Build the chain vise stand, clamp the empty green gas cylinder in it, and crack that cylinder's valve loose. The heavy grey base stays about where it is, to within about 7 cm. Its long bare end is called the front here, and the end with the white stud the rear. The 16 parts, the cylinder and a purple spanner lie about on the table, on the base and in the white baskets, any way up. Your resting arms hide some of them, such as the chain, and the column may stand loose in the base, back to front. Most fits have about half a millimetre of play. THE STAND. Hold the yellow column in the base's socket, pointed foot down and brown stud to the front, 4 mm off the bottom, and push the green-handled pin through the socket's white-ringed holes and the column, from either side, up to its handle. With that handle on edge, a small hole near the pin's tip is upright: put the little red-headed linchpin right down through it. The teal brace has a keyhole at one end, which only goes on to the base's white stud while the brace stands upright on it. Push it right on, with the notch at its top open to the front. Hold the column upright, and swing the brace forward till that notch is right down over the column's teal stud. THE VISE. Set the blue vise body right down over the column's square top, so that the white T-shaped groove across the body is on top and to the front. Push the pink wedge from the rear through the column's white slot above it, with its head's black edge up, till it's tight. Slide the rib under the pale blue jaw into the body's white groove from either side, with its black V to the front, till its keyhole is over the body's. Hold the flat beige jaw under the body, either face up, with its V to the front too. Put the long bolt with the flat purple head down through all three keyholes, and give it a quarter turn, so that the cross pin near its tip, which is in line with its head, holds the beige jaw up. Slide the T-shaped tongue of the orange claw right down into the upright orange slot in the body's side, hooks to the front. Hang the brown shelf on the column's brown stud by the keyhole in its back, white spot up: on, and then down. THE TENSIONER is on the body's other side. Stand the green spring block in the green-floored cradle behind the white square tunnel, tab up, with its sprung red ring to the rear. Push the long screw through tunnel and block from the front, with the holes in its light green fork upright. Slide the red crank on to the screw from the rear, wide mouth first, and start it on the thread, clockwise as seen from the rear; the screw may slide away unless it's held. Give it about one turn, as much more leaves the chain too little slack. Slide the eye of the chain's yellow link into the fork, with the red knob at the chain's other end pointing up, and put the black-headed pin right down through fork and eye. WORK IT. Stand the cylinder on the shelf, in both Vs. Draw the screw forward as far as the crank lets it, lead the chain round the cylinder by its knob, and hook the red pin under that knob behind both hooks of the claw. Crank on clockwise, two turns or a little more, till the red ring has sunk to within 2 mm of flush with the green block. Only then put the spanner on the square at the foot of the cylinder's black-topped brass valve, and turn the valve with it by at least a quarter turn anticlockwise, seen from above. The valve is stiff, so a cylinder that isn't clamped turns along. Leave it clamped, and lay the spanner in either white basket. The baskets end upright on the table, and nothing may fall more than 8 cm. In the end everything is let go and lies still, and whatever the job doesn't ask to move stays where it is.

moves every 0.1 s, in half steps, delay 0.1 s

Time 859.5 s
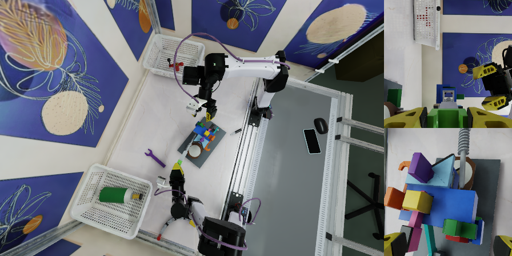C576 R507654296489569428414530542059 L480674247492499600498400499028

L498496498
L498496498
hold
hold
hold
hold
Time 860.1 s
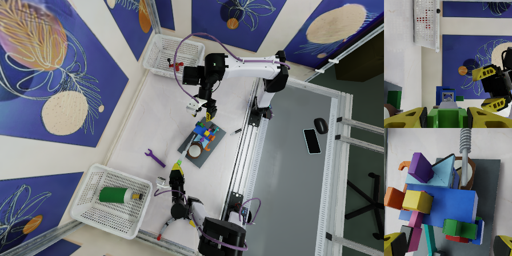C576 R507654296489569428414530542059 L479674247490499600498400499028

hold
hold
hold
hold
hold
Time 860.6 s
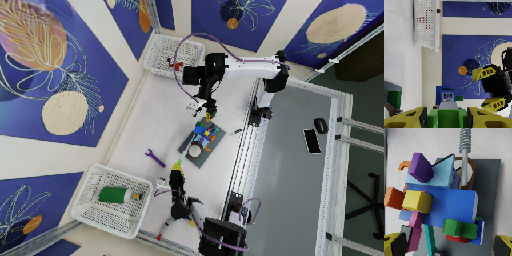C576 R507654296489569428414530542059 L479674247490499600498400499028

L502500511
L503500519500504500490
L504500527
L503500533500506500490
L504498539500508500490
L501498541502510502490
L498498540502510502490
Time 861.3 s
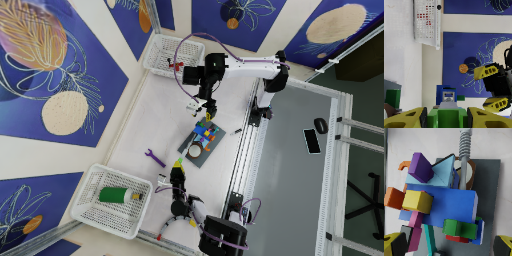C576 R507654296489569428414530542059 L480674250493500600498400500028

L498502540500510500490
L499508540500510498490
L500510538500510498490
L499510532500508498490
L499510528501506496490
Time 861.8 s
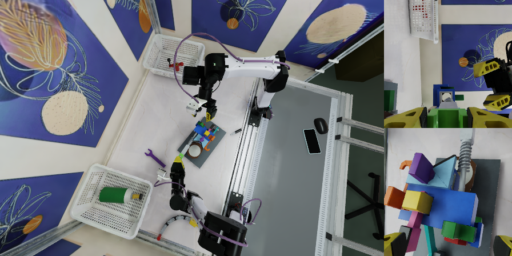C576 R507654296489569428414530542059 L481672255498499600500400499028

L500510526499506496490
L501510529499506496490
L501510529499506496490
L501510529
L501510529
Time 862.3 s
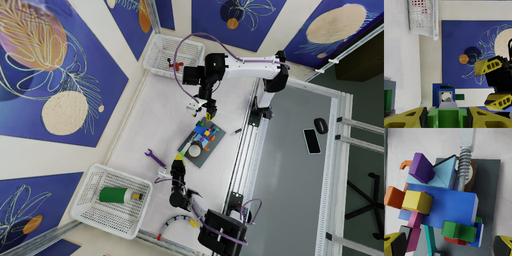C576 R507654296489569428414530542059 L483673258501500600499400500028

L500510524
L497510520
L495508515
L494508513
L496508513
L496508513
